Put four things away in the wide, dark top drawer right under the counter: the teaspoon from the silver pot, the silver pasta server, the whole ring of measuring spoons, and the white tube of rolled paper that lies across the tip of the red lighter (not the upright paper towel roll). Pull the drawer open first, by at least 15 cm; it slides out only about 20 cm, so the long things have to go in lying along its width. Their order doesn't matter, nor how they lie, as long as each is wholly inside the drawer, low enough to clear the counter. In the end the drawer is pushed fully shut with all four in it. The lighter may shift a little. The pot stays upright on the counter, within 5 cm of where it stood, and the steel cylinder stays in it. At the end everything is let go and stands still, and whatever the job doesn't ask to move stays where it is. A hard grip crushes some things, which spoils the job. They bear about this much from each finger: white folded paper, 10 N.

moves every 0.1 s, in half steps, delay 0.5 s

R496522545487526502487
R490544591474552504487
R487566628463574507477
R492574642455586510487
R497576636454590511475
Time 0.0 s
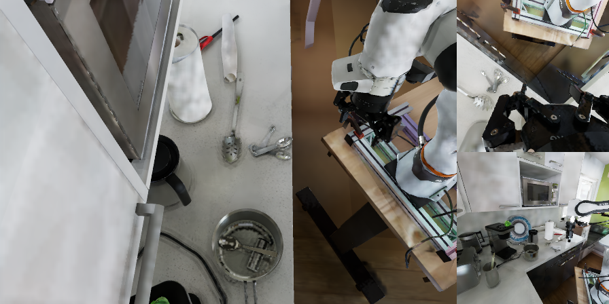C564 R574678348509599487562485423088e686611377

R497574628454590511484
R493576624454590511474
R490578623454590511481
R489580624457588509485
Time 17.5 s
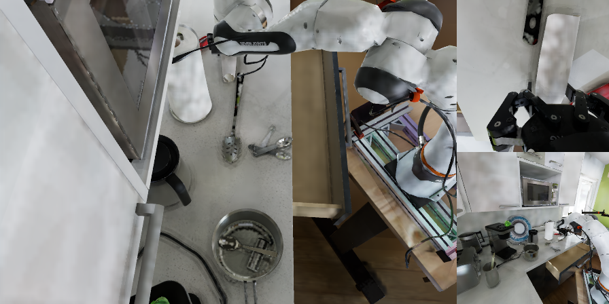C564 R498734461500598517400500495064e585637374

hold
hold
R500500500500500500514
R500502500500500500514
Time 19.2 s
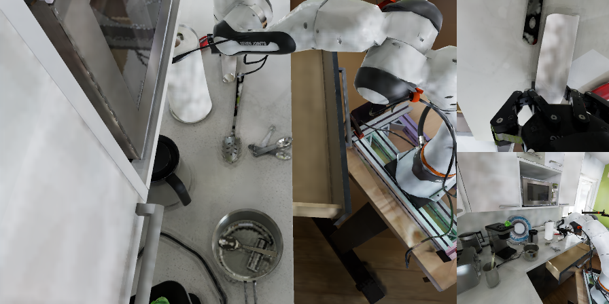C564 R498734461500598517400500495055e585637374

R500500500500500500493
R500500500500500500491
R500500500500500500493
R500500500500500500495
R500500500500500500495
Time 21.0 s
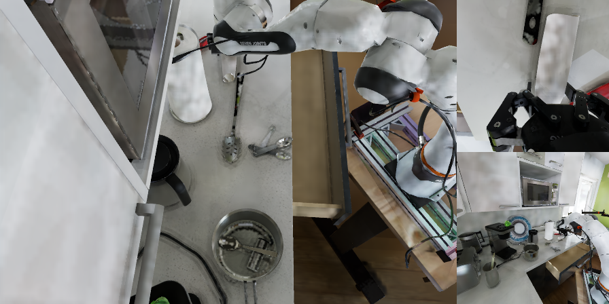C564 R498734461500598517400500495068e585637374

hold
hold
hold
R500500500500500500514
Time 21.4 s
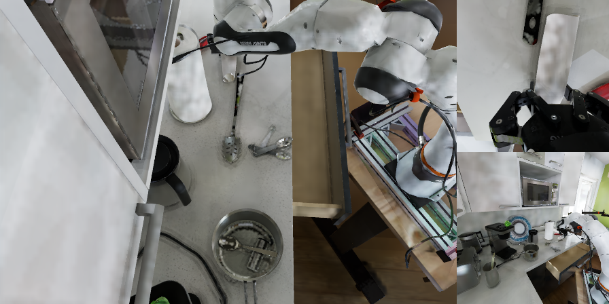C564 R498734461500598517400500495057e585637374

R500500500500500500514
hold
R500500500500500500493
R500500500500500500491
R500500500500500500493
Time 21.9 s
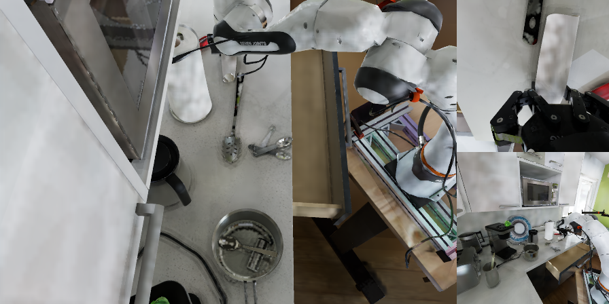C564 R498734461500598517400500495056e585637374

R500500500500500500495
R500500500500500500495
hold
hold
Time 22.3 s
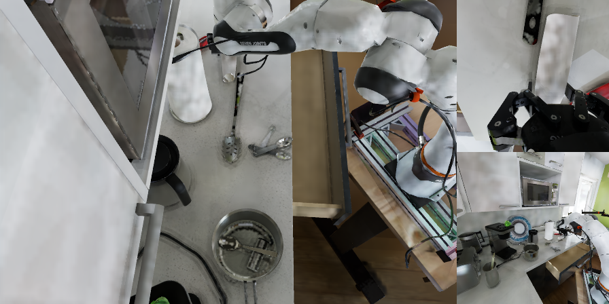C564 R498734461500598517400500495066e585637374

hold
hold
R500480500
R500462500
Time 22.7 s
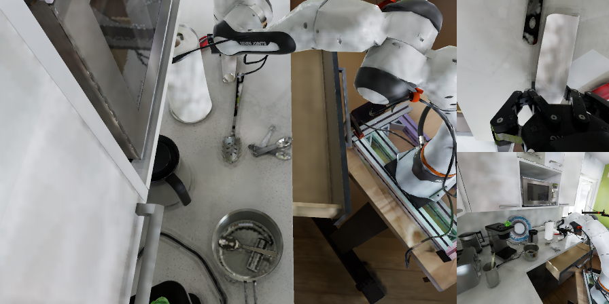C564 R498734461500598517400500495055e585637374

R500444500
R504432499
R506444498
R509462496
R509480496
R511490495
R510494497
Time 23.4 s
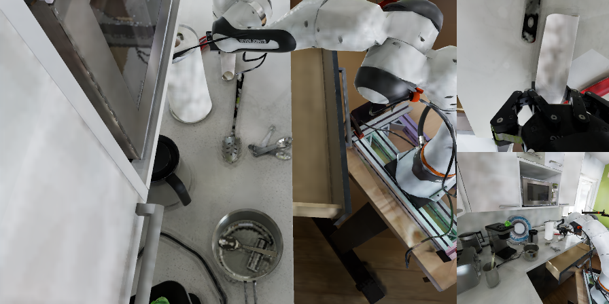C564 R497731461499598517400500495055e586637374

R510492497
R509492496
R508494494
R505494494
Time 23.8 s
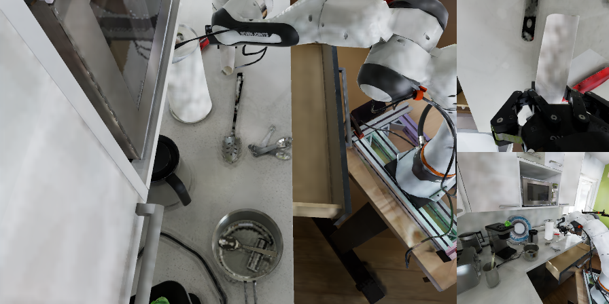C564 R496726461498599517400499495055e587635374

R505498494
R504500495
R504502495
hold
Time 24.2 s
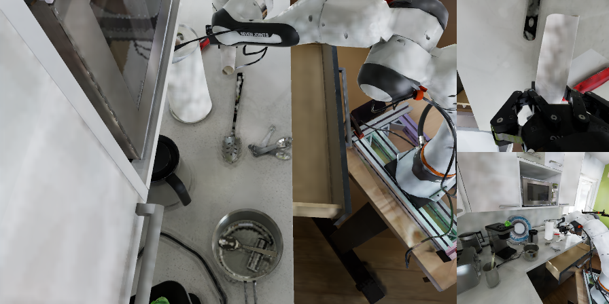C564 R497725462499598517400500495055e587635374

hold
hold
R498500504
R498500504
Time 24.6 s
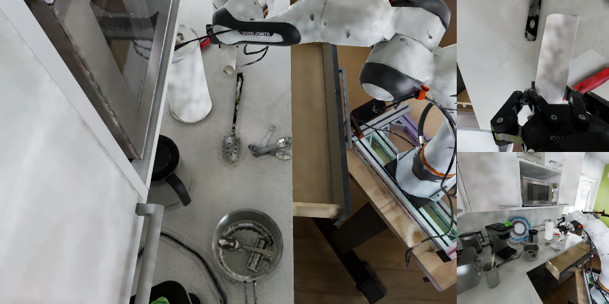C564 R497724461500599517400501494055e587634374

R498500504
R498500504
R497500502
R497500502
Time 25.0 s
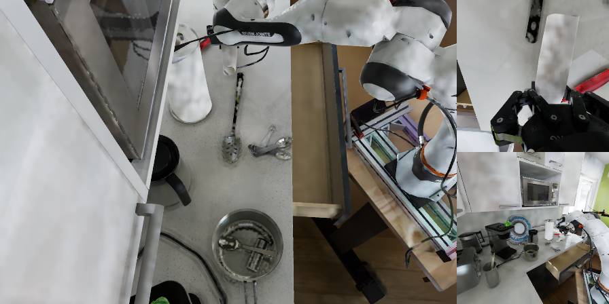C564 R498725460500599517400501495055e587634373

R497500502
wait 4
R547502508500498500500
R595502515500494500500
R645502519500492500500
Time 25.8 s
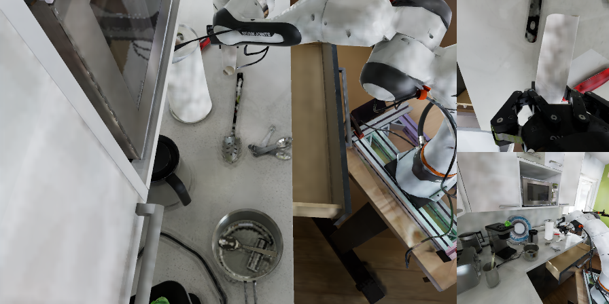C564 R498725461500599517400500495055e587634373

R674498515496488501500
R687494506494486502500
R689494499494486502500
R689494494494486502500
R685496492495486504500
R679498494494484505500
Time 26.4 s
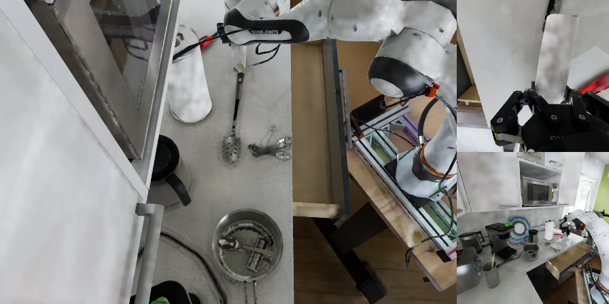C564 R509726466500598520400501495055e592629373

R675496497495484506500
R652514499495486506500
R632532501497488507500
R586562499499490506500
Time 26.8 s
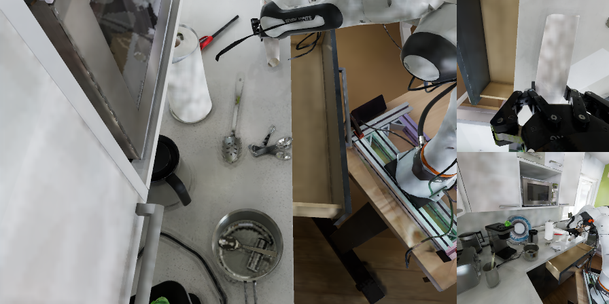C564 R537726471501598519400503491055e605617372

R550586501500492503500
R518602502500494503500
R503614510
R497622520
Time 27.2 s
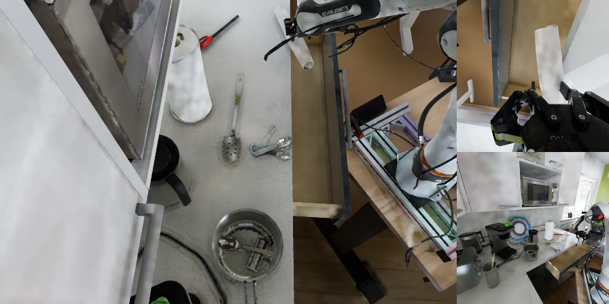C564 R563728472500598518401502486055e618609372

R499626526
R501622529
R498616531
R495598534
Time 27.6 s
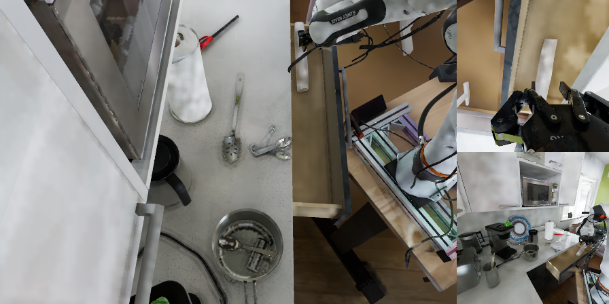C564 R572740469497599516402500483055e619609375

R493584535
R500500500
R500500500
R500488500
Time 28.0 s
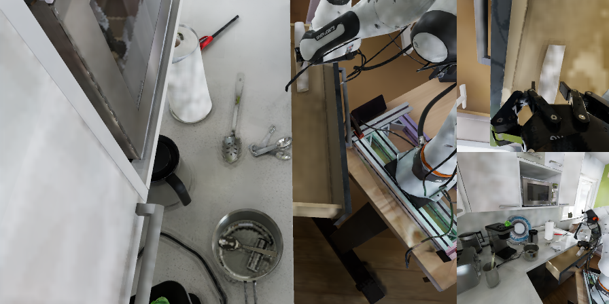C564 R573758468497599516402500482055e609616379

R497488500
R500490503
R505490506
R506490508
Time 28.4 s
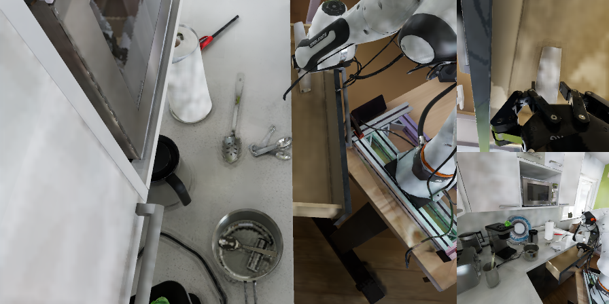C564 R571764467497599517402500481055e605620382

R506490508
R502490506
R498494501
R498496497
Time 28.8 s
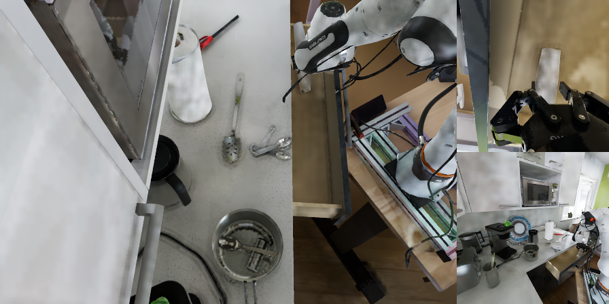C564 R570764466497598517402501480055e605620381

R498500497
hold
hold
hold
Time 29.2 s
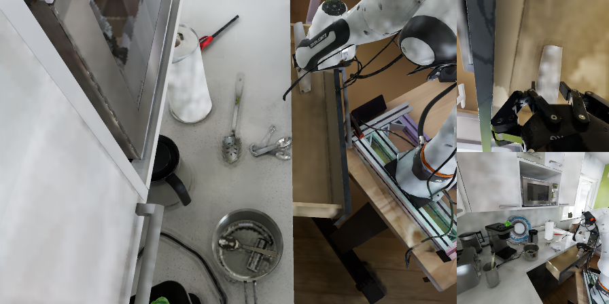C564 R571763467497598518402501481055e605619381

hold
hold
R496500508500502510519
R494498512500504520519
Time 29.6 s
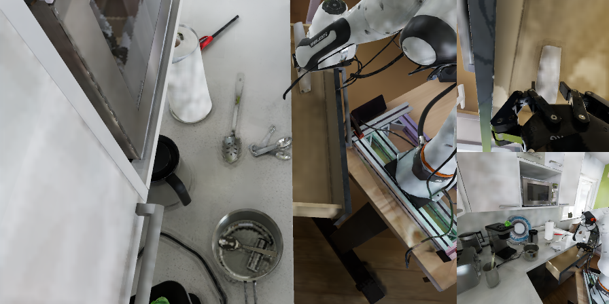C564 R571762467497598517402500481055e606619381

R492504523501502522516
R493508535504500522507
R493514542506500518500
R490518544506500515500
R490520547507498513500
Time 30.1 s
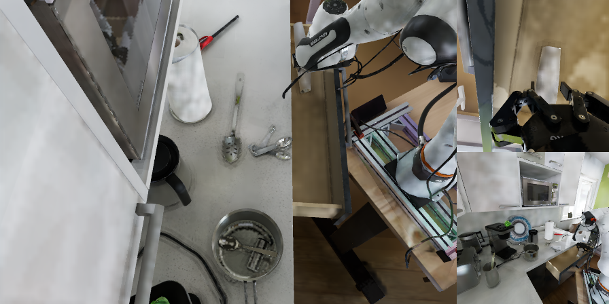C564 R571763466496599516401498483062e606619381

R490524547506498508500
R494526549505498504500
R495526548506498501500
R495524538504498499500
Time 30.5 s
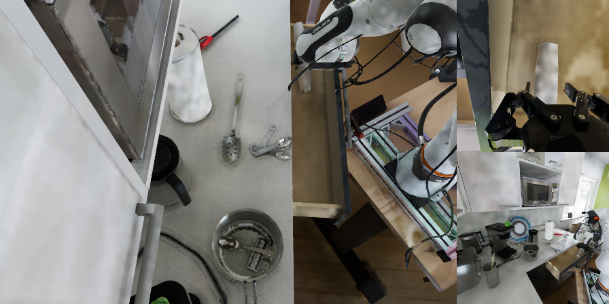C564 R570763469486598515402488486074e609619387

R496522528
R497520520
R497520517
R499518516504496499488
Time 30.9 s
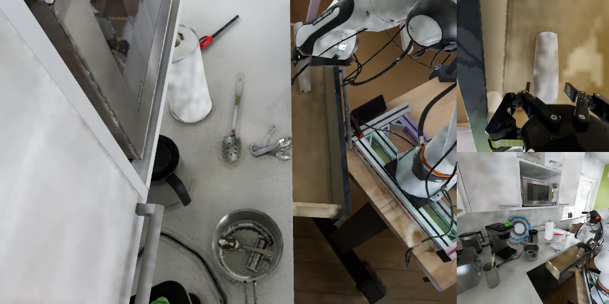C564 R569764473481597516402483487074e611620391

R501516514504498499488
R501512512504498499491
R500506507
R500502503
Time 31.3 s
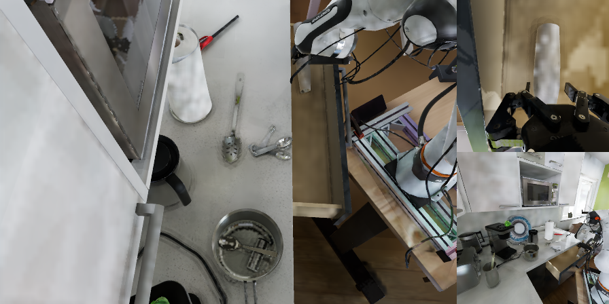C564 R569765476481597517402483487074e610622392

hold
R500496500
R502496499
R502496499
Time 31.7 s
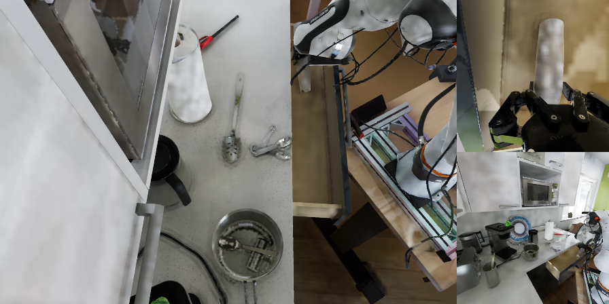C564 R569767477481597517403483485061e610623394

R502496499
R500496497
R500496497
R500496497
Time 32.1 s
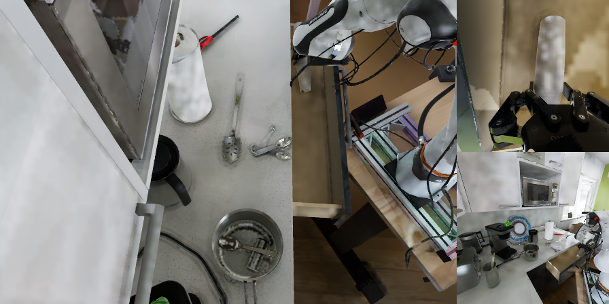C564 R568767478481596518403483485061e609624394

R500496497
R500496497
R500496497
R500496497
R500498497
R502498496
R502500496
R502500496
R502500496
R502500496
R502500496
R502500496
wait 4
R499508498
R498516494
R496516495
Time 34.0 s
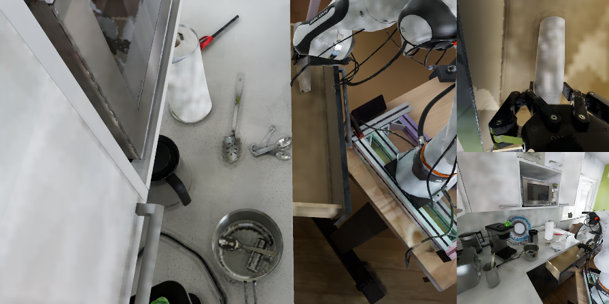C564 R569767477481596518403483485061e610623394

R496514498
R498510504
R500510507
R500510507
R500510507
R500508507
R500508507
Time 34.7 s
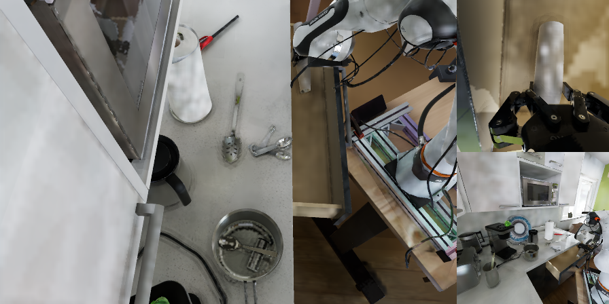C564 R568768476480597517403483485061e610623394

R497506507
R496502505
R495500506
R496498505
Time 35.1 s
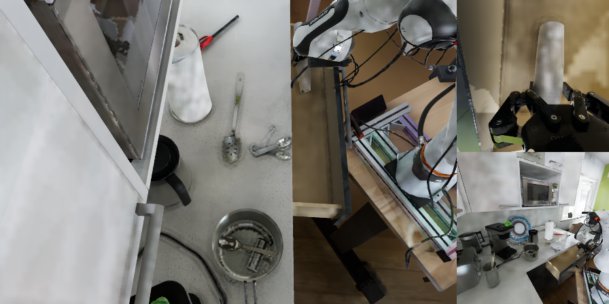C564 R569768476480596518403483485061e610623394

R498498504
hold
hold
hold
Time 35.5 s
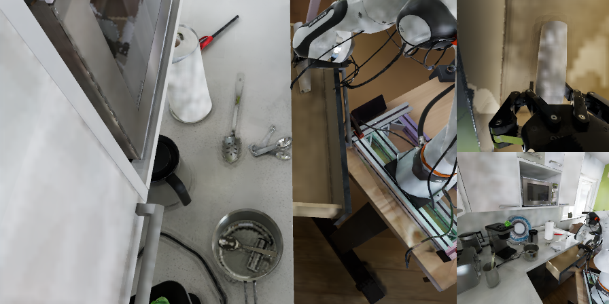C564 R569769476481596518403484485061e609624395

R499502498498500501495
R499502498498500501495
hold
hold
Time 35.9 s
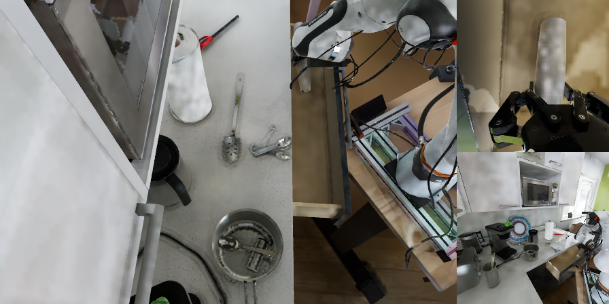C564 R568769477481596518403483485061e609624395

hold
hold
R499500498499500498514
R499500498499500498514
hold
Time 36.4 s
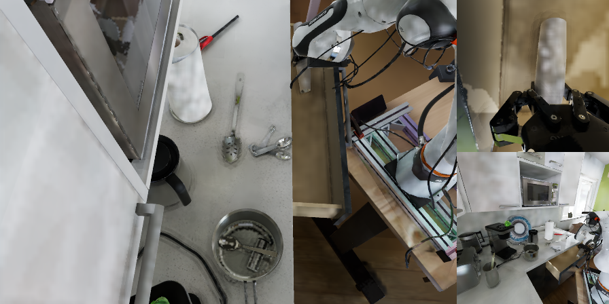C564 R568769477480596518403483485056e609624395

R500500497499500498493
R502500499499500498490
R502498499499500498493
R500498500500500500495
R500498500500500500495
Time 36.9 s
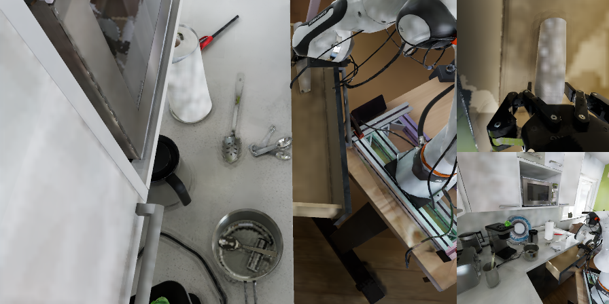C564 R568769477480596518403483485069e609624395

hold
hold
hold
hold
